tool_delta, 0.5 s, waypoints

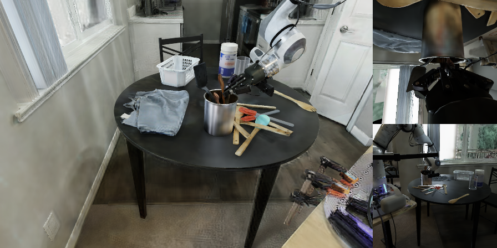R 160 376 788, -84 48 -25, 30 3 -95, 10. Camera 551, 1 56 83, 100 -1 0

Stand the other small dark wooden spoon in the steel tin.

R504478502504496499520
